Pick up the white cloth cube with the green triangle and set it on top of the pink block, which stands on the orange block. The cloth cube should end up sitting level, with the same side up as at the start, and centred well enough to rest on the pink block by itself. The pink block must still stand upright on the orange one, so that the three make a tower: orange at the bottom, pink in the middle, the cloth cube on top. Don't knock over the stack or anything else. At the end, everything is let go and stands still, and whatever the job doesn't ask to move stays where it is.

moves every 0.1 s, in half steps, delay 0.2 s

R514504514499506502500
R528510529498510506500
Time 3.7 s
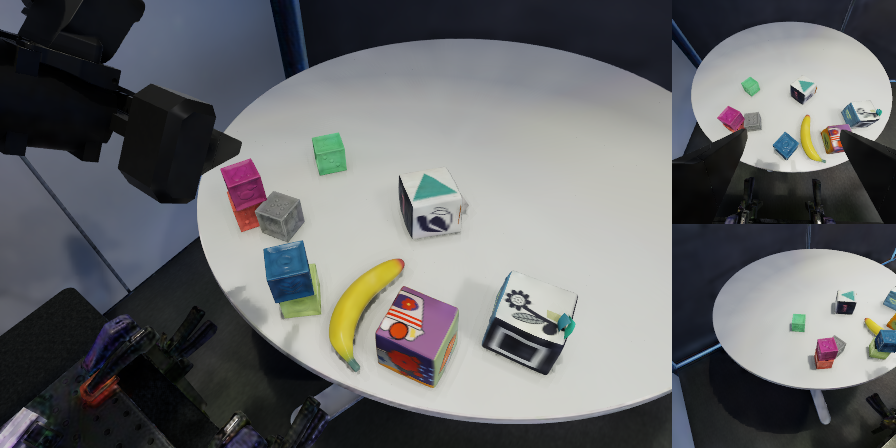C547 R466552323549562561578500437086

R553518553497520509500
R568528571496528511500
R576544583496532511500
R576552585497532509500
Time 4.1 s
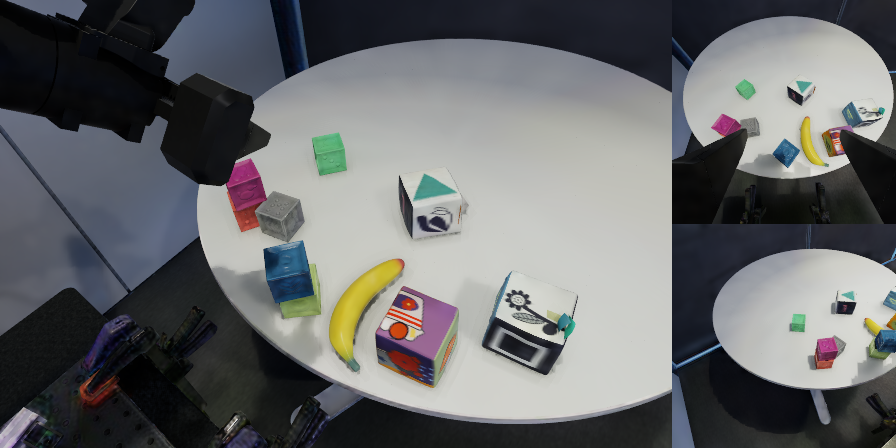C547 R473555331551566555572502431086

R574564584497530508500
R571570581498530506500
R564582576498528506500
R562586571497526503500
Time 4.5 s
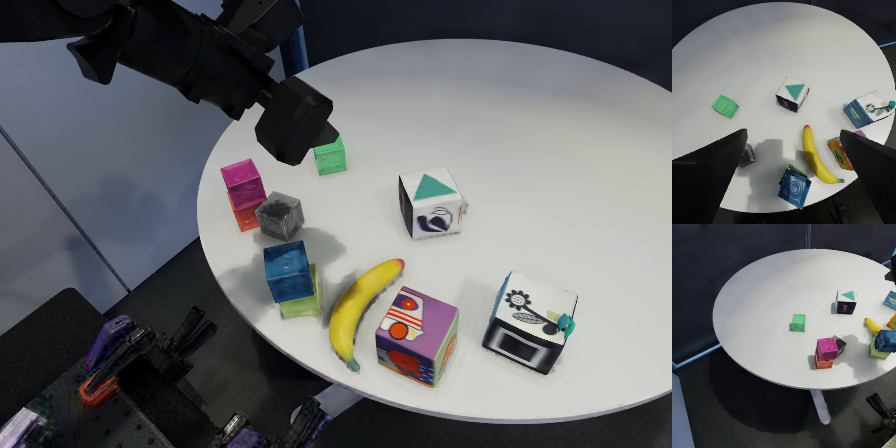C547 R486565345556571543558503418086

R557594565497524501500
R557596559500526500500
R553600549500524500500
R551598542500520500500
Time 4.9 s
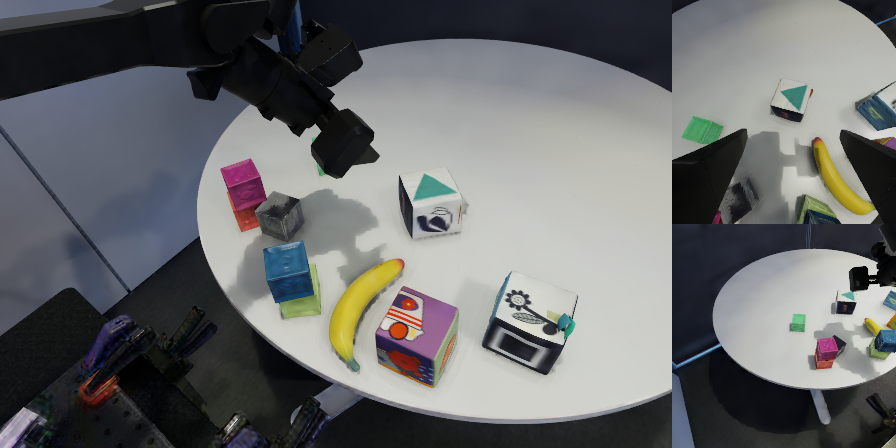C547 R499586361562573529540502408086

R545582529500516500500
R540566519500512500500
R531542509501508498500
R522530504
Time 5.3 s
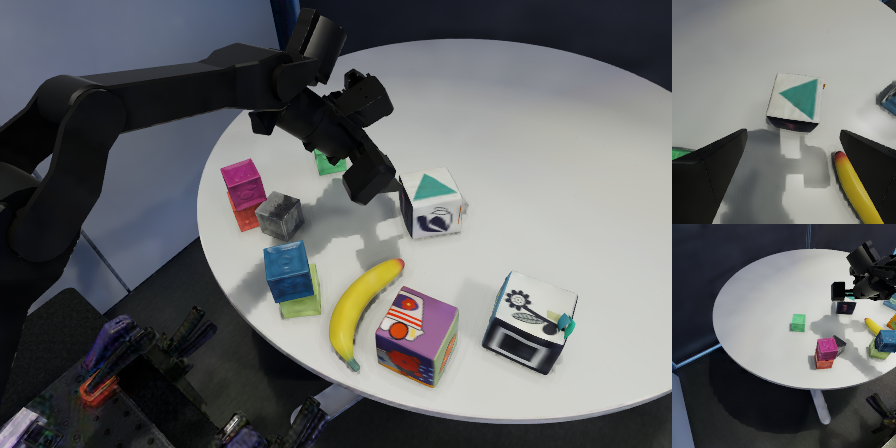C547 R507603369564574521529501404086

R512512502
R504502501
hold
R502496501
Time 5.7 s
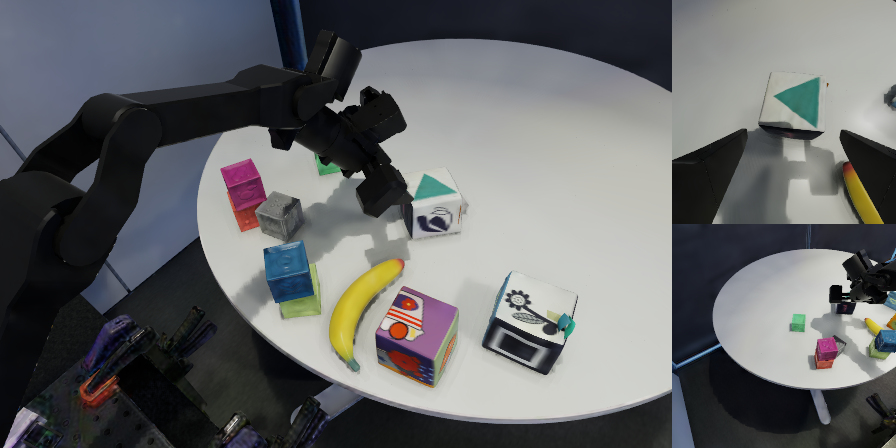C547 R512610370566573518525501403086

R503496499
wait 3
R510510502500502500500
R520520503501504498500
R530530506501502496500
R536536507500502494500
R538536507500500494500
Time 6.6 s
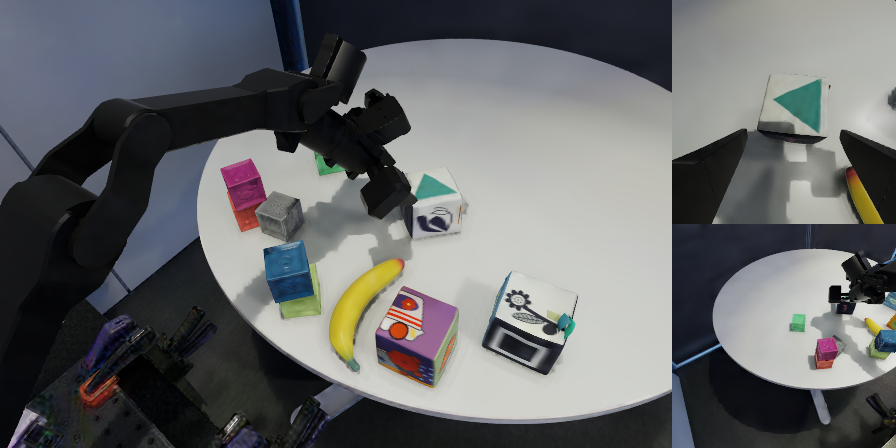C547 R514612370566573518524502403086

R538536507501500496500
R533528508501500496500
R528526506501500496500
R518520504
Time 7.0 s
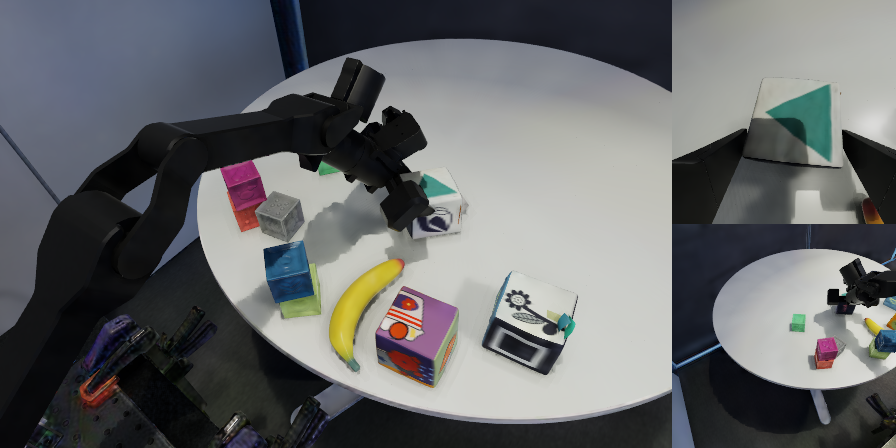C547 R521619372569570518524501403086

R514514503501500496500
R508508503501500498462
R502504501500500500462
R502500501500500500477
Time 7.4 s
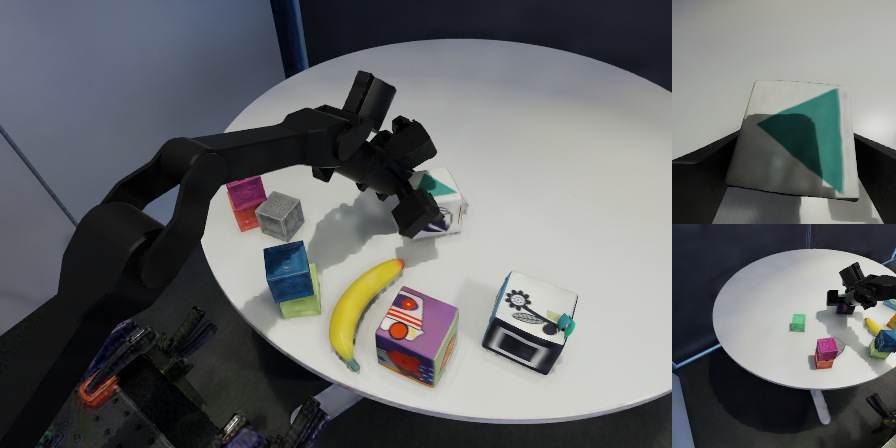C547 R525623372570569519524502403079

R501502498500500500483
R501502498500500500483
R501502498500500500483
hold
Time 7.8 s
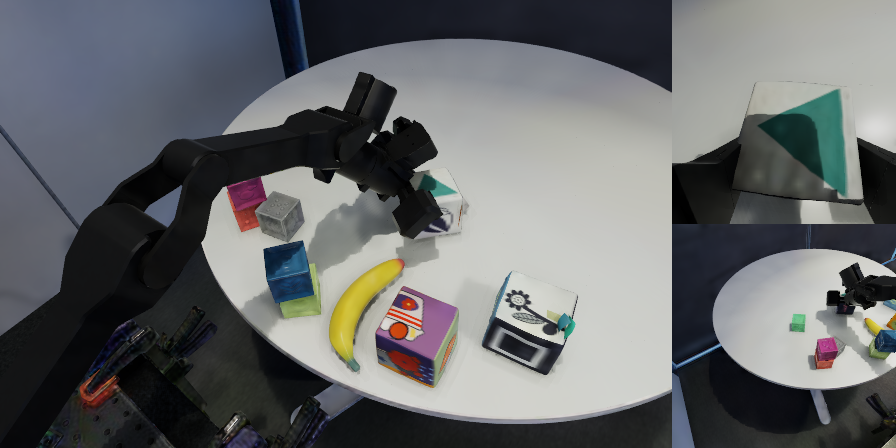C547 R525624372570568519524501403066

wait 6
R498482499
R496462499
R485432501500496500490
R474412501500492500490
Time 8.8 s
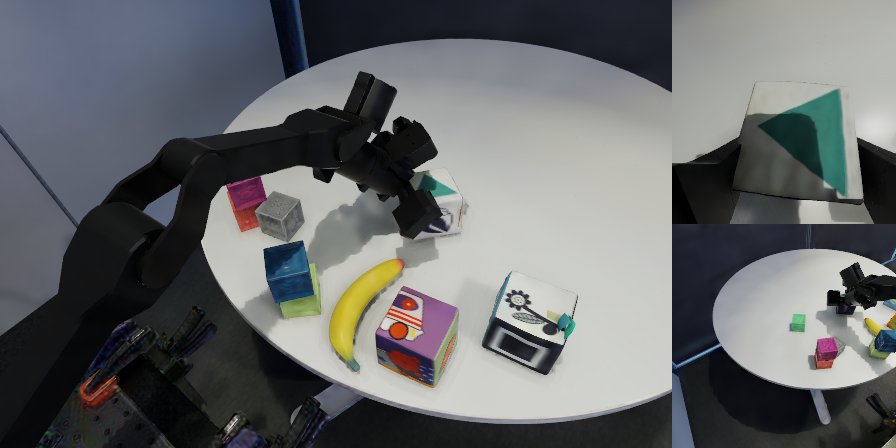C547 R525622372570569518524501403066

R452400510500482500490
R434402517500476500490
R415418523500470500490
R404428525500468500490
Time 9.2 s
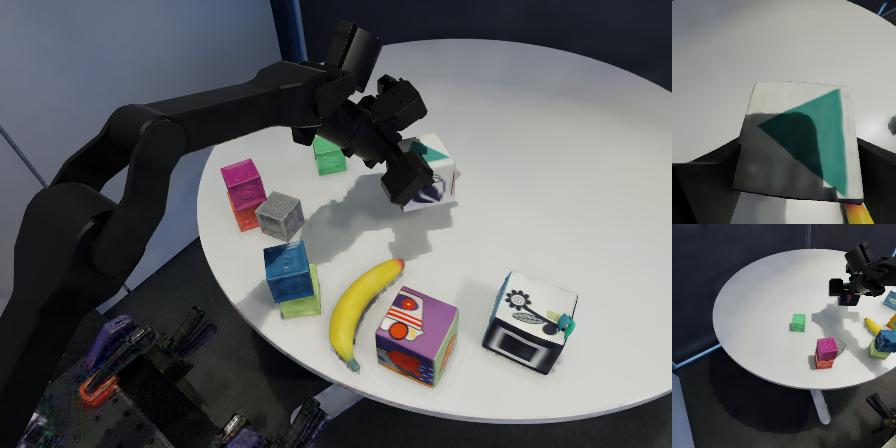C547 R519605373568569524532501405066

R394446523500466500490
R387456523501464498490
R381474519498464499490
R380480514500464500490
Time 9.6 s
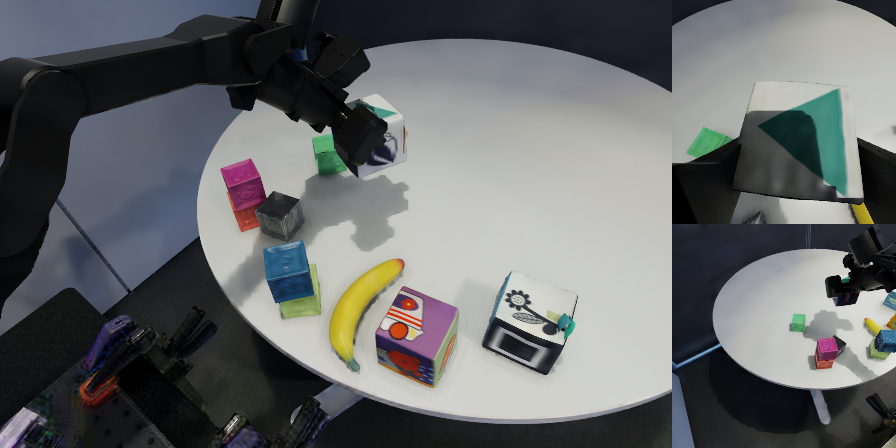C547 R499591378561569539553501415066

R378492507500466500490
R376502507501466498490
R385512501501472498490
R394516498500476500490
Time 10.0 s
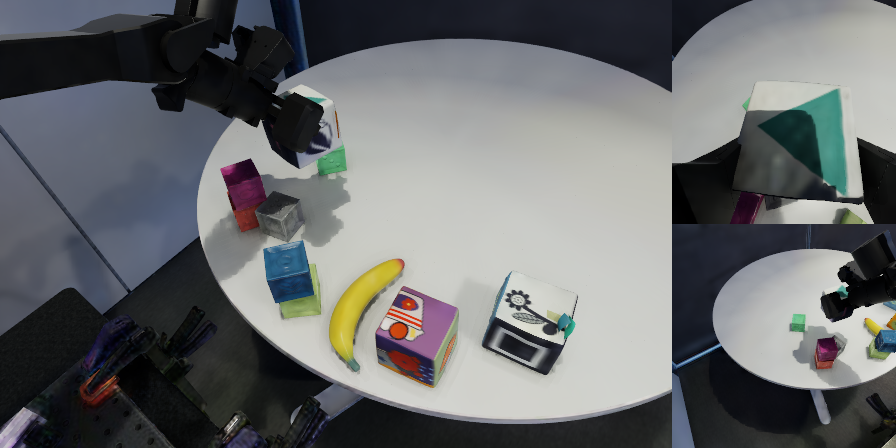C547 R475588380550569553572501431066

R416518497500484500490
R432516499500490500490
R453512500
R470510500
